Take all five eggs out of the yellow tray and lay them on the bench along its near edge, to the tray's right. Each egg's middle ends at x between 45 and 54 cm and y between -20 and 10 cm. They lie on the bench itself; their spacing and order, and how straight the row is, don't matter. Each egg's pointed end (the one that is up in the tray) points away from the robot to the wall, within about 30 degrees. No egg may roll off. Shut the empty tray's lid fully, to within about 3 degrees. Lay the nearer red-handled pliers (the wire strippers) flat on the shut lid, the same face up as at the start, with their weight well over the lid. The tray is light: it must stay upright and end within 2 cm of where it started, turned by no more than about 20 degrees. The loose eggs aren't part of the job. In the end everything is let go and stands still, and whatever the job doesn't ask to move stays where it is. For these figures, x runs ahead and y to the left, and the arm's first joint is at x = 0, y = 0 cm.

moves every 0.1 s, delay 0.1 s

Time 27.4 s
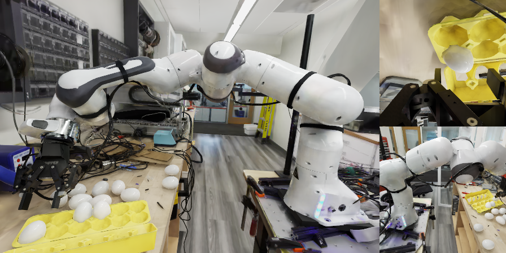C512 R416580347509576435599500513062e524495405

R498500501
hold
R501500498
R501499498
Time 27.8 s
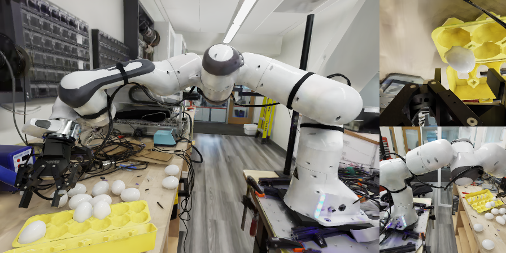C512 R415580347508574433599501513062e523496406

hold
hold
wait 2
R503510492
R504520483
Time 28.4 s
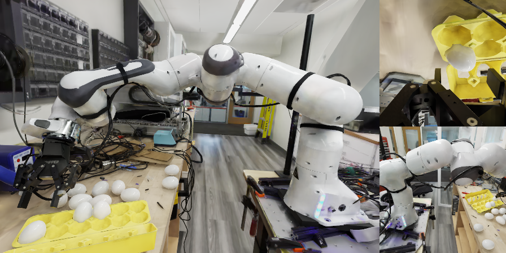C512 R415580347508573433599501513062e523497405

R505528477
R504534474
R501528483
R499520492
